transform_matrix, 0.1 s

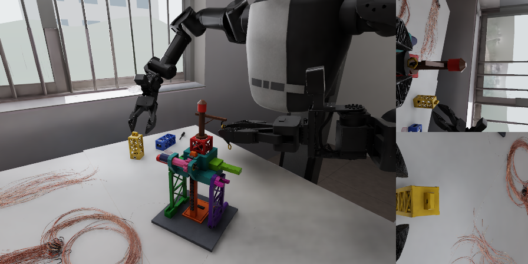R 349 -447 104, 54 45 -71, 63 -77 0, 60. L 345 69 276, 41 -90 -14, -91 -41 -2, 31. Camera 712 435 479, -57 -73 -38, -79 61 1
right matrix: 0.550 0.633 0.545 0.349 0.445 -0.774 0.450 -0.447 0.707 -0.005 -0.707 0.104; gripper: 0.060
left matrix: 0.046 -0.912 0.407 0.345 -0.138 -0.409 -0.902 0.069 0.989 -0.015 -0.144 0.276; gripper: 0.031

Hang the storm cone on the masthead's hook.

right matrix: 0.549 0.633 0.545 0.349 0.445 -0.774 0.451 -0.447 0.708 -0.005 -0.707 0.104; gripper: 0.061
left matrix: 0.028 -0.915 0.402 0.346 -0.097 -0.403 -0.910 0.069 0.995 -0.014 -0.100 0.270; gripper: 0.017
